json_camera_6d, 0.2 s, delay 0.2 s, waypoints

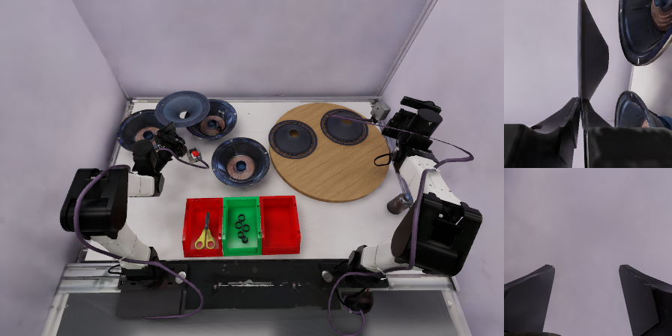R 518 -166 780, 37 -65 66, 12 -67 -73, 70. L -273 -143 878, 39 -75 54, 0 58 81, 2. Camera 856, 0 -51 -86
{"right": {"position": [0.518, -0.166, 0.780], "rotation": [-0.921, -0.350, 0.167, 0.122, -0.671, -0.731], "gripper": 0.070}, "left": {"position": [-0.273, -0.143, 0.878], "rotation": [0.923, 0.313, -0.224, -0.001, 0.582, 0.813], "gripper": 0.002}}

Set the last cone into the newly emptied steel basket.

{"right": {"position": [0.518, -0.166, 0.779], "rotation": [-0.927, -0.342, 0.157, 0.125, -0.673, -0.729], "gripper": 0.070}, "left": {"position": [-0.319, -0.115, 0.882], "rotation": [0.994, 0.064, -0.085, 0.028, 0.616, 0.788], "gripper": 0.000}}
